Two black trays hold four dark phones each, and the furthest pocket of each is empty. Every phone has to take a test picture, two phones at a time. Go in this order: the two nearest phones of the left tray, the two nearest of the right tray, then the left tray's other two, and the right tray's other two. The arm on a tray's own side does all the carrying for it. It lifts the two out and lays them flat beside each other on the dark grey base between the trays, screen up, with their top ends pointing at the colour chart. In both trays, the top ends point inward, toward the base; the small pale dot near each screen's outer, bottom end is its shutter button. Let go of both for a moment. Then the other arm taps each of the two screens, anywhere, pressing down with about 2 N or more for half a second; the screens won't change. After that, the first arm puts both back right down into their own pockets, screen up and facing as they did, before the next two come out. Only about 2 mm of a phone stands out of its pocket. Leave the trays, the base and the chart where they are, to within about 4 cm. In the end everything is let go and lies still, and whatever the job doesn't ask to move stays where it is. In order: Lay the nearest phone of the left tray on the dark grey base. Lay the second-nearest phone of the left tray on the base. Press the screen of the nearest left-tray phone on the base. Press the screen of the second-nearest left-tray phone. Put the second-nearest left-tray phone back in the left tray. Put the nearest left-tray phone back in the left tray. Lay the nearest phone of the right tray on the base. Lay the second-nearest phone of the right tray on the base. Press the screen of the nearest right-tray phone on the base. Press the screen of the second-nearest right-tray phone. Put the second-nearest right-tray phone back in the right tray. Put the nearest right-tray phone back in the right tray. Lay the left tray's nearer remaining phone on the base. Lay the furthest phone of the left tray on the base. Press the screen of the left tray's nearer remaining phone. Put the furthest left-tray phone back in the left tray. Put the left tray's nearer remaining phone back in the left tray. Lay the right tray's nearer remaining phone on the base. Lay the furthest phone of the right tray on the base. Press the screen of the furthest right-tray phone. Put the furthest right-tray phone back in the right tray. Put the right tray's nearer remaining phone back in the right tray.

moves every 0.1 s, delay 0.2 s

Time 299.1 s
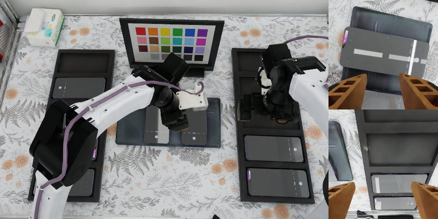C565 R565695329499600501600501495091 L505706338539592505518498402071

R481504504 L455476491501504498500
R482502505 L464473496502503497500
R473500508502501501506 L464472497502503497500
R465499511503501501506 L464474495502504496500
R455499514503501501500 L457476492501504497500
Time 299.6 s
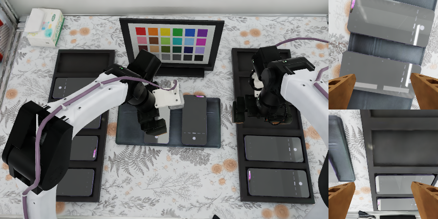C565 R561698328499600498600501496093 L491705338538592505518498402088

R463497513503502501500 L464477493502503497500
R464497513503503501500 L465476493502504497500
R462497512503504500500 L464476490501505497500
R456498512503504500500 L458477489501505497500
R463498508502503500500 L463478490500503497500
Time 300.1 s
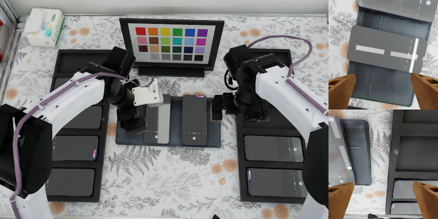C565 R546699332499600499600501497096 L477704339539592506517499401088

R465498506501503500500 L464477488500504497500
R465496507501504500500 L464476486500505497500
R459496508501503500500 L458476484499505497500
R467496502 L465476485499504498500
R476499498498502498500 L466477484499504498500
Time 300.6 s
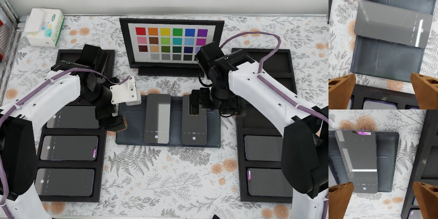C565 R529700337497600503600503497096 L461702340539592507518500402088

R484502497498503497500 L466477482499505497500
R484504498498503497500 L460476481499505497500
R489503498498503498500 L467477482499504497500
R492505497499502498500 L469477482499504497500
R498505497 L473476482499505497500
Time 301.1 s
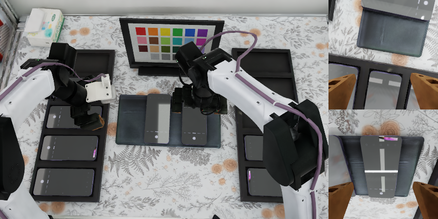C565 R520703338497600502600503496096 L444701341539592508519500402088

R500507498 L474475483499505496500
R500509498 L474474485499504497500
R500511498 L480473488500504497500
R500510498 L489474490501504497500
R499509498 L492475490500503496500
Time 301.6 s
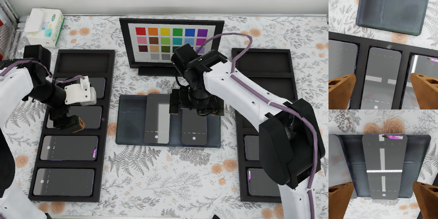C565 R520704338497600502600503495096 L433700339539592506517499401088

R499509499 L493476489500503496500
R499508499 L492476490500502496500
R500509498 L492476491500502497500
R500509498 L493476491500502497500
R500508498 L493476491499502497500
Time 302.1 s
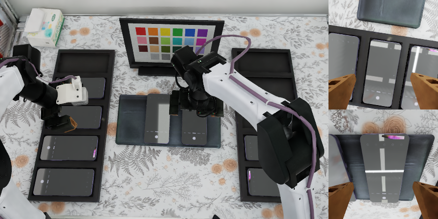C565 R520706338497600502600503495096 L429699338539592506516500401088

R499507498 L494477491499502496500
R500506498 L496479490499501496500
R500506498 L499481490498501496500
R500505498 L502482489498501496500
R500505498 L503482490498502496500
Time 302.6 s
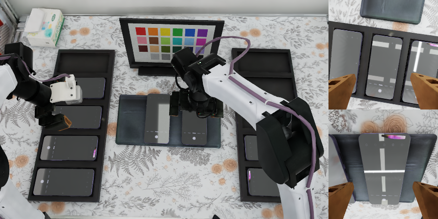C565 R520707338497600502600503495096 L426697339539592507516501401088

R500504498 L503482490498501496500
R500503498 L502482490498501496500
L502484491498501497500
L502487491
R501499501 L502490492
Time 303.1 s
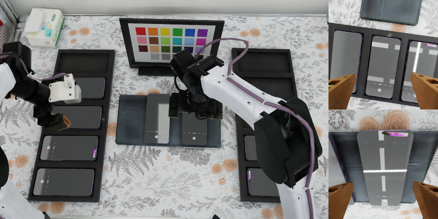C565 R519709337498600501600502495096 L426695338541591506515500401088

L502493494
L501495497
L500498500
hold
hold
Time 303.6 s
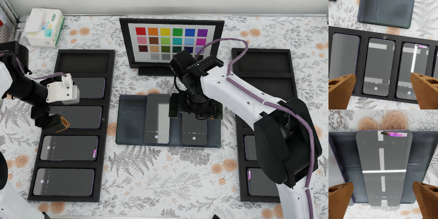C565 R520709337499600502600501494096 L427693336542591504514498401088

hold
R500503500499499499500
R501506500
R501507500
R501508499499499499500
R501508500
R501510499498499499500
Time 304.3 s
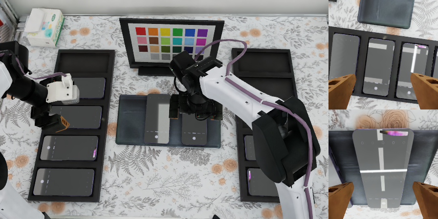C565 R520710337500600501600500494096 L427693336542591504514498401088

R501508499
R501506499
hold
hold
hold
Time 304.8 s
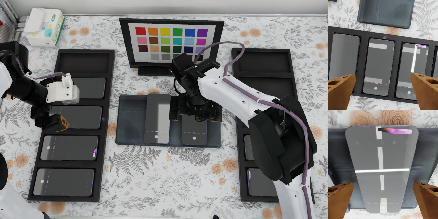C565 R520713337501600499600499494096 L427693336542591504514498401088

R500500500500499500466
R500500500500499500466
R500500500500499500481
R500500500500499500488
R500500500500499500488
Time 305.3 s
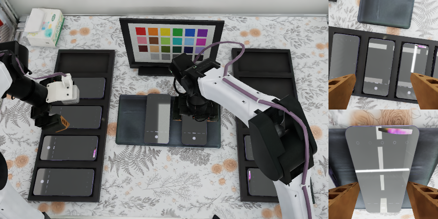C565 R520713337501600499600499495075 L427693336542591504514498401088

R500500500500499500488
R499490502502499501490
R497480504505499503490
R496472506507500504490
R496464507509500506490
R501458507508497506490
R507454507508493505490
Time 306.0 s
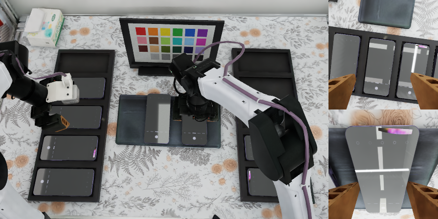C565 R520712337500600499600500495075 L427693336542591505514499401088

R518454507507485504490
R530458505505479502490
R540464504503476501490
R544469501502473500490
R541473501502471500490
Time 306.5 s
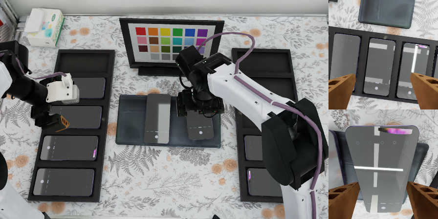C565 R526705340498600504599502513075 L427693336542591505514499401088

R538474501502469500490
R536475504502469501490
R536476505502469501490
R536476506502469501490
R535476507502468501490
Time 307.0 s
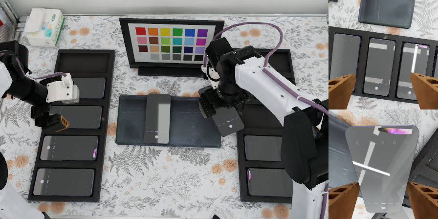C565 R542704343500600502589499545075 L427693336542591505514499401088

R534476509502468501490
R533476511502468501490
R531476516503469501490
R530477520503469501490
R529482521502469500490
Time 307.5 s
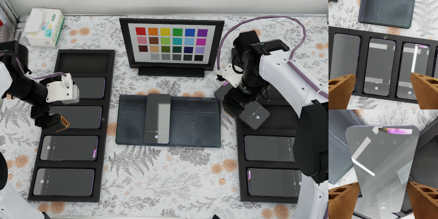C565 R557702347500600501567499574075 L427693336542591505514499401088

R529489520500468499490
R529494519498468499490
R529495519498469499490
R528495521499469499490
R526495519499471499490
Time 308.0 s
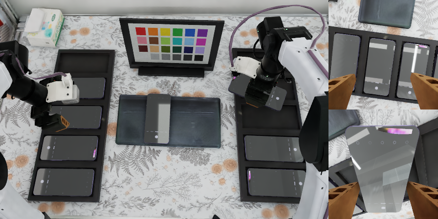C565 R569701357501600503536497593075 L427693336542591505514499401088

R518494513499477499490
R513496508498482499490
R511497505498485500490
R508495503499489500490
R506499501499494501490
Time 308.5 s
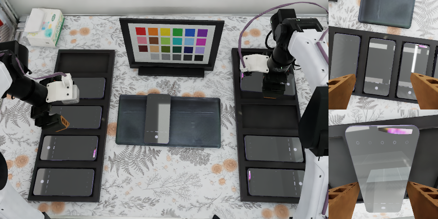C565 R576703364502600503509496600075 L427693336542591505514499401088

R504500499
R502503499
R502505499
R502506499
R502507500
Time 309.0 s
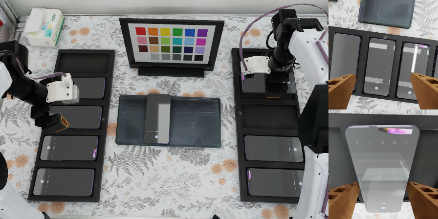C565 R577705365502600502503498600075 L427693336542591505514499401088

R502508501
R502507502
R502504501
R502501502
R502499501
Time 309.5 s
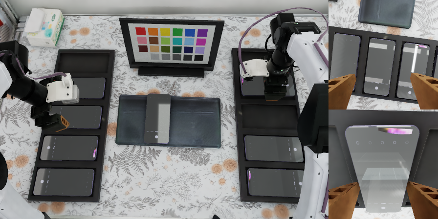C565 R577708364502600502502498600075 L427693336542591505514499401088

R502498501
R502499501
R502498501
R501498501
R500498500
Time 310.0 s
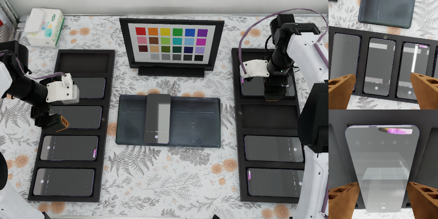C565 R578709364502600502503498600075 L427693336542591505514499401088

R498498500
R497498500
R498498500
R498498500
R498498500
R499498500
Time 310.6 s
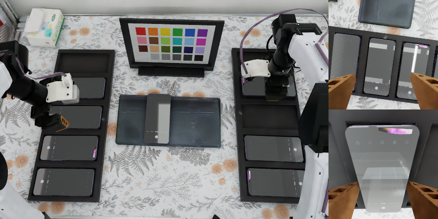C565 R578709364501600502503498600075 L427693336542591505514499401088

R499498501
R500497501
R500497501
R500497501
R500497501
R500497501
R500497501
R500498501
R500498501
R500498501
R500498501
R500500500
R500502500500502500490
R500504499499502500490
R500506499
R500508499498501500490
R500509498
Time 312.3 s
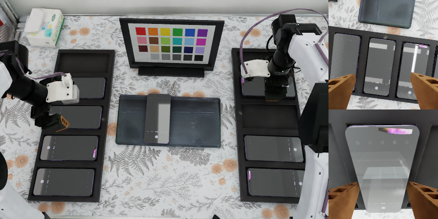C565 R578709364501600502504498600075 L427693336542591505514499401088

R500511498
R500513497497501500490
R500515497496501500490
R500517496496501500490
R500519496495500500490
R500521495495500500490
R500522495494500500490
R500522495494500500490
R500522495494500500490
R500521495495500500490
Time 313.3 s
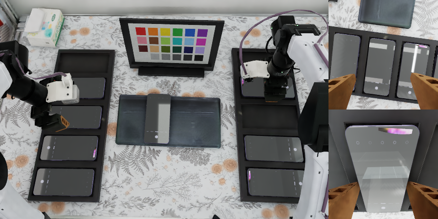C565 R578711364501600500505500600075 L427693336542591505514499401088

R500522495494500500490
R500524494494500500490
R500526493493500500490
R500528493493500500490
R500529492492500500490
R500500500500500500490
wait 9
R500501500500500500514
R500501500500500500514
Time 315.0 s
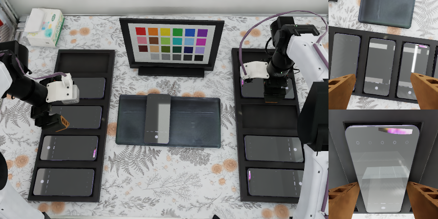C565 R578711364501600500505500600075 L427693336542591505514499401088

R500501500500500500511
R500502504
R500502504
R500502504
R500491506504500500500
R500480508507500500500
R500470510510500500500
R500461510511500500500
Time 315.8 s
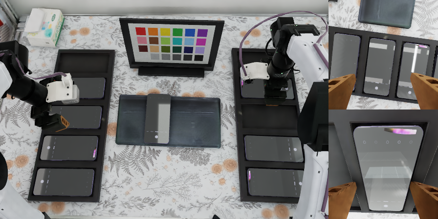C565 R578711363501600498505502600087 L427693336542591505514499401088

R495467497507504500500
R490479486503507500500
R479492474499514501509
R470498469497519501509
R471496475498518501505
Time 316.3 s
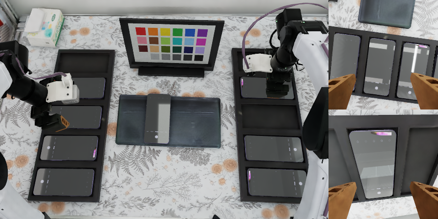C565 R577703364501600509511491599091 L427693336542591505514499401088

R469493478500520501500
R470492479501523501500
R475492480500521500500
R471493481499522500500
R468494481499524500500
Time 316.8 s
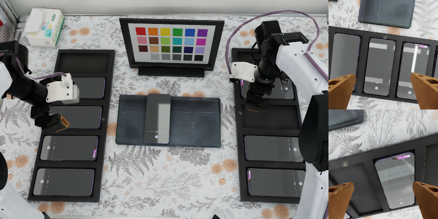C565 R563704355500600507532494595095 L427693336542591505514499401088

R475495482499521499500
R472494481499522499500
R470493482499524499500
R475493485499521499500
R471493484499522499500
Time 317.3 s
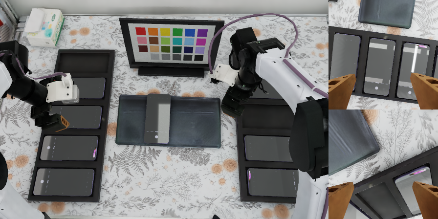C565 R550705350499600505553496585095 L427693336542591505514499401088

R470493484498524499500
R476493486498522499500
R471493486498522498500
R469494486497524498500
R474496487496521498500
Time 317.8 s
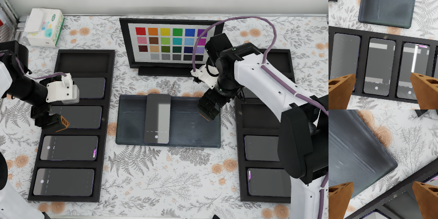C565 R536704347498600506571497570095 L427693336542591505514499401088

R473502485494522497500
R473508482492524496500
R479510483492522495500
R474509482492522496500
R471508482492524496500
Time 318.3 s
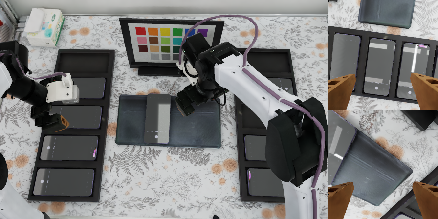C565 R521701345495600508586500551095 L427693336542591505514499401088

R477508485493521496500
R475510483492522495500
R474511481491523495500
R478510485492521495500
R479512483492520495500
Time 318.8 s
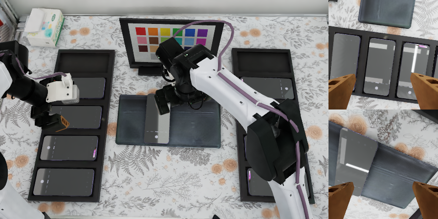C565 R507701344494600508596503528095 L427693336542591505514499401088

R483513482492519494500
R483513484492518495500
R488513484492515494500
R493515484492513494500
R497516485492511493500
